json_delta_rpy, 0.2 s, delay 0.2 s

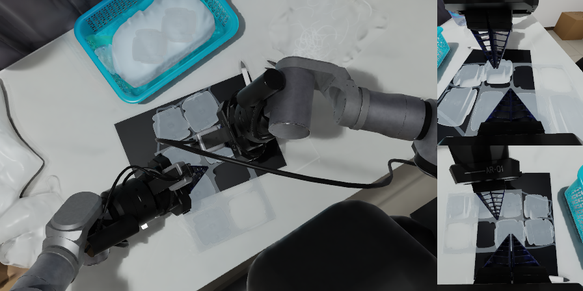R 311 -45 41, 8 50 -86, 98 -17 0, 5. L 284 10 12, -8 -85 -52, -100 9 0, 0. Camera 213 23 1243, 8 -5 -100, -55 -83 0

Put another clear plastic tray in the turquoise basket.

{"right": {"position": {"x": 47.9, "y": -11.7, "z": 25.1}, "rotation": {"roll": -0.2, "pitch": -0.3, "yaw": -9.4}, "grip": 0.00}}
